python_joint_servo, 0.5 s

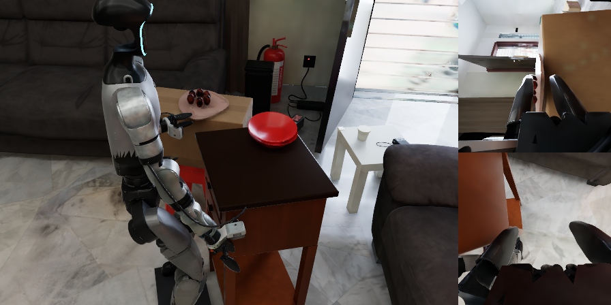R joints -16 -9 -13 75 -2 -7 1, 219 -255 580, 53 -22 -82, -11 -98 19, 78. L joints 7 29 -1 62 62 -18 66, 192 341 723, 96 28 -1, -1 1 -100, 25. Camera 27 -937 1509, 20 78 -60, 97 -25 0
right.servo_j([-0.277, -0.152, -0.219, 1.315, -0.029, -0.122, 0.012])
right.gripper.move(0.078)
left.servo_j([0.124, 0.511, -0.009, 1.083, 1.087, -0.321, 1.145])
left.gripper.move(0.025)

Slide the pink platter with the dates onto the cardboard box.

left.servo_j([0.282, 0.467, -0.009, 0.822, 1.056, -0.227, 1.080])
left.gripper.move(0.026)
